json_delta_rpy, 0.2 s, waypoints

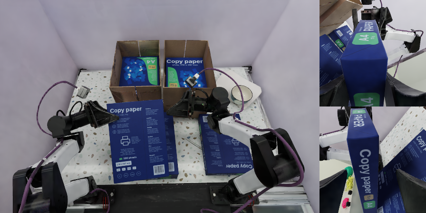R 280 -28 250, 8 100 4, 55 -1 -83, 86. L 247 177 269, 36 -93 8, -54 -14 83, 48. Camera -80 -1 851, 54 1 -84, 0 -100 -2

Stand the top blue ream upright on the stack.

{"right": {"position": {"x": -1.9, "y": 7.6, "z": 0.9}, "rotation": {"roll": -0.1, "pitch": 0.3, "yaw": -0.2}, "grip": 1.00}, "left": {"position": {"x": 6.1, "y": 1.5, "z": 5.0}, "rotation": {"roll": -1.0, "pitch": -1.3, "yaw": 2.5}, "grip": 0.08}}
